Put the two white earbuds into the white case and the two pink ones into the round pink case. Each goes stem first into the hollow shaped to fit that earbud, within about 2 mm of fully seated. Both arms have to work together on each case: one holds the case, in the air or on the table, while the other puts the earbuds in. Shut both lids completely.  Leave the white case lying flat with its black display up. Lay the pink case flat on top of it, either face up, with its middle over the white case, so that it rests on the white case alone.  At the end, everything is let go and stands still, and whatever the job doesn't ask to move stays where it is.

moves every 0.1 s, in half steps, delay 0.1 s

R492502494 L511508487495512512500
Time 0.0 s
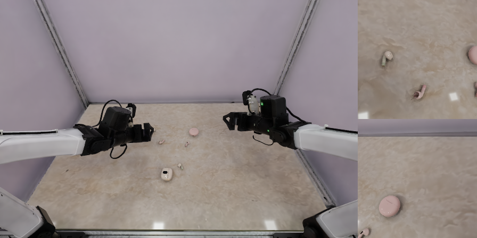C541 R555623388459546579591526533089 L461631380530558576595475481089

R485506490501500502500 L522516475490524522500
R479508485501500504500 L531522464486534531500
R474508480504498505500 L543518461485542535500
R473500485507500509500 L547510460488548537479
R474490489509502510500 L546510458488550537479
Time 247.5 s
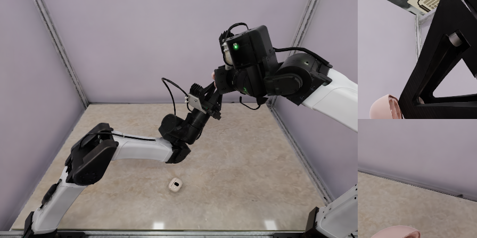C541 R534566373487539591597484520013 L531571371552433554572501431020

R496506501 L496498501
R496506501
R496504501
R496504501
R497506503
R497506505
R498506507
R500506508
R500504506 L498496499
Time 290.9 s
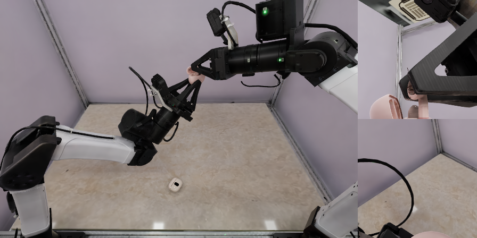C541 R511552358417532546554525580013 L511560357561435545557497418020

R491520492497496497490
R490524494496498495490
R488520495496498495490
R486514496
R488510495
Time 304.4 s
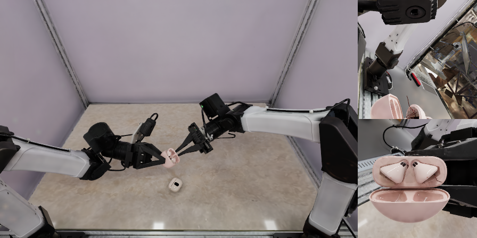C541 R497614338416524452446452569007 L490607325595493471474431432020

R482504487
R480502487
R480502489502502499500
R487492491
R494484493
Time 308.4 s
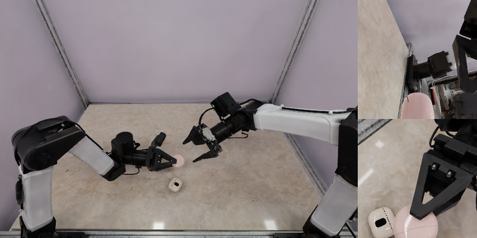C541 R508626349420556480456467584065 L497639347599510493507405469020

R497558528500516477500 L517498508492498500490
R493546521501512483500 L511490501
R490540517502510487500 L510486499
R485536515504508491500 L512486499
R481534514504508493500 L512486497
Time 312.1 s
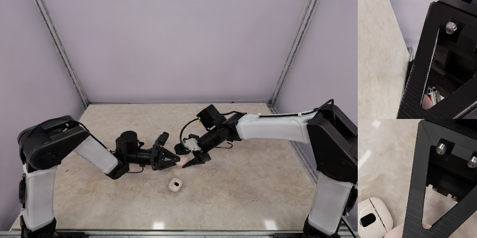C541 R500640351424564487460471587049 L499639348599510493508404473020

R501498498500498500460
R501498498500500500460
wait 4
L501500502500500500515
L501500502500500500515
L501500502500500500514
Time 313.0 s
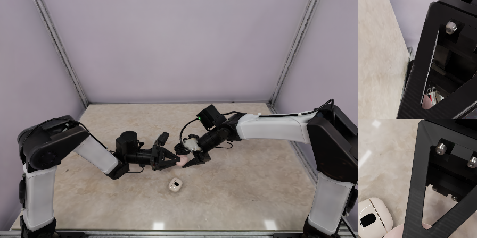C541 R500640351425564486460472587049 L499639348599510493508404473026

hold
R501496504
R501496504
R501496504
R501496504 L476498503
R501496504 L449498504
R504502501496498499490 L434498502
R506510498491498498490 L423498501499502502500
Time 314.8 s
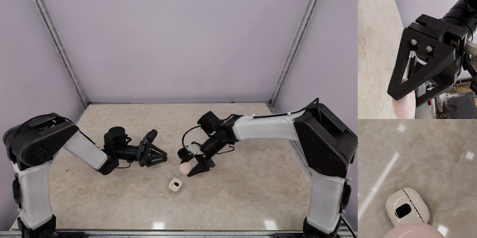C541 R505648346430566472458493590049 L486640352599511492509403476034

R499516498486494502490 L490504493
R496510501490494503490 L491504492
R494506502493494504490 L493504491
R492504502495494505490 L493504491
R493506504495494505490 L493504491
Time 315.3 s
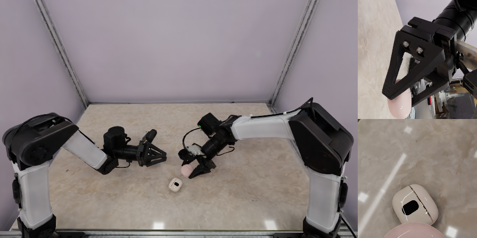C541 R506650345431565469457498590049 L486640352599511492509403476034

R493508504495496505490 L493504491
R495508504497496503490 L494504493
R498504501 L496504493
L496502495
L497500497
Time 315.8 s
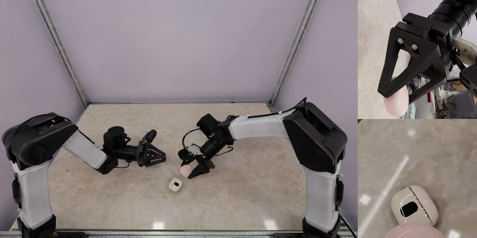C541 R505651345430563466455499590049 L485640352599511491509403476034

hold
hold
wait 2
R483512490
R468524482
R468524484
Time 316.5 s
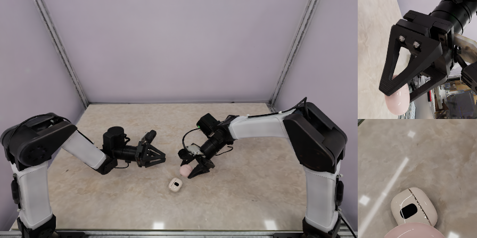C541 R504651345430563466455498589049 L485640351599512490509403476034

R463534479
R465536481
R468538482
R477538484499504496490
R482538487500506494490
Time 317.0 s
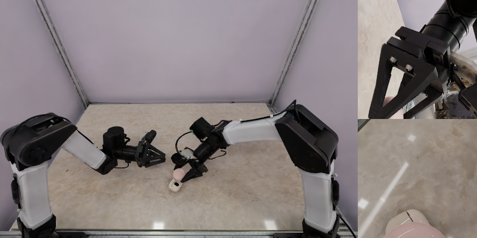C541 R497654342429561464453497588049 L485640351599512490509403476034

R487536491500506494490
R487536491500506494490
R489538491500506494490
R493536491502506493490
R498538494502506493490
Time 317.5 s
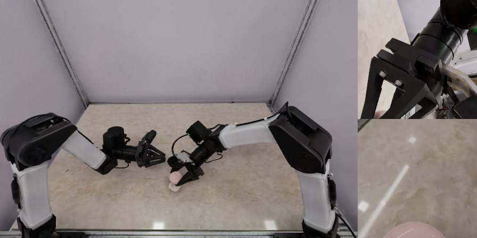C541 R495656341429560464454498589049 L485640351599512490509403476034

R501538496502506493490
R501538498502504493490
R501534498502504493490
R501530498502504493490
R501524498502504493490
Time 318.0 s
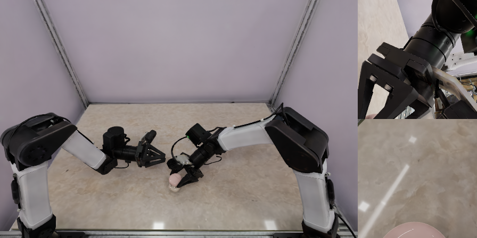C541 R494658340429560464454499589049 L485640351599512490509403476034

R501522498505504495490
R501522498504504493490
R503522497502504493490
R503520497502504493490
R503516497
R502510499
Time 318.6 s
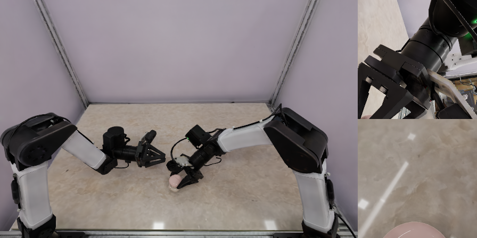C541 R494660340430562466455498589049 L485640351599512490509403476034

hold
hold
R500498500500500500516
R499498498498500501516
R499498498498500501516
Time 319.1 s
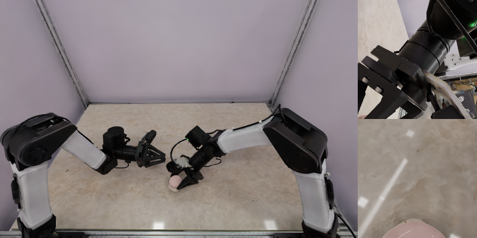C541 R495661340430563467456498590063 L485640351599512490509403476034

hold
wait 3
R514474506
R529448513
R545416520
R556380528
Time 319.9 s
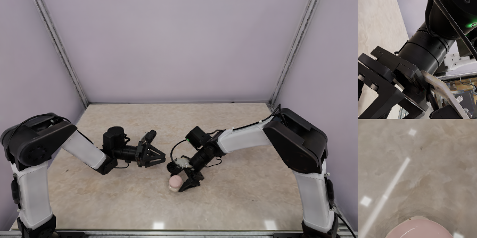C541 R496661339432564466456502590064 L485640351599511490509403476034

R558346536507496509500
R559332533507494510500
R545376512504492507500
R534424495499492504500
R520462484497494503500
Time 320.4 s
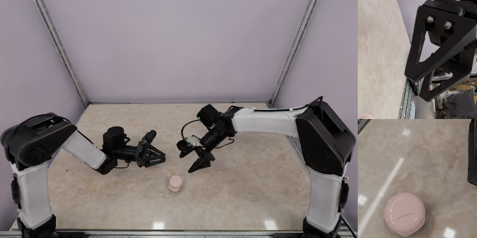C541 R505641348430564469458498591064 L485640351599511490509403476034

R512474484497494503500
R507472490500496506500
R506472492500496506500
R505472495502496506500
R504474499502498506500
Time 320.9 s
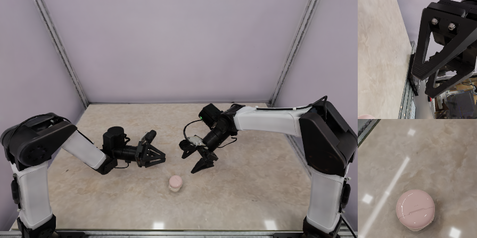C541 R507640346431564466456500590064 L485640351599511490509403476034

R501482502
R497488505
R498496507
R498498507
R498500507
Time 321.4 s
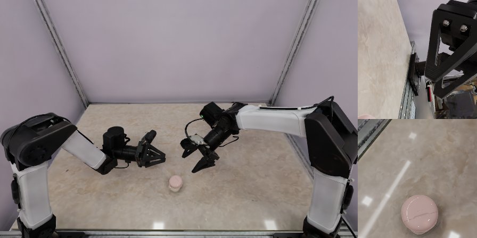C541 R507637345430563466455499589064 L485640351599511490509403476034

R497500505
hold
hold
R500504500
R500506500
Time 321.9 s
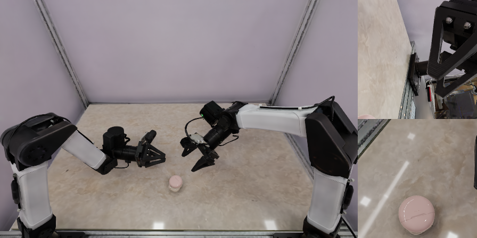C541 R507637345430563466455498589064 L485640351599511490509403476034

R500506500
R500504500
R500504500
R500504500
R500504500
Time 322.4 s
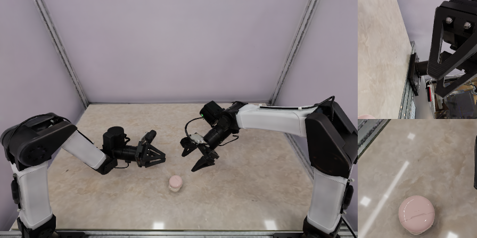C541 R507637345430563466455498589064 L485640351599511490509403476034

R500504500
R500504500
R501504502
R501504502
R500504500
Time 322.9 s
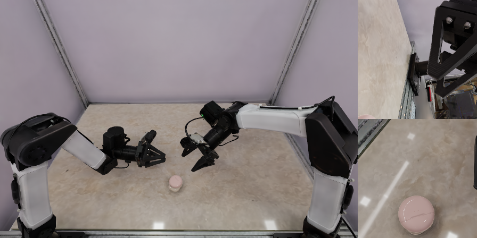C541 R507637345430563466455498589064 L485640351599511490509403476034

R500504500
R500504500
R502504499
R502504499
R502504499
R502504499
R502504499
done
